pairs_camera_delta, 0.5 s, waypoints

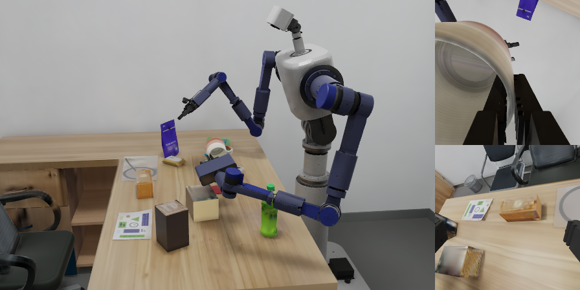R -165 -139 2114, -65 68 -33, -32 14 94, 82. L -32 50 1823, -26 -42 87, -93 36 -11, 5. Camera 913, 0 -94 -34

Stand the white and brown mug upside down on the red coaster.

R: position x=+95 y=+100 z=-88 rotation rx=-17.1 ry=-4.8 rz=-17.1 | L: position x=-1 y=+1 z=-1 rotation rx=+0.4 ry=-0.2 rz=-0.5 grip=-5
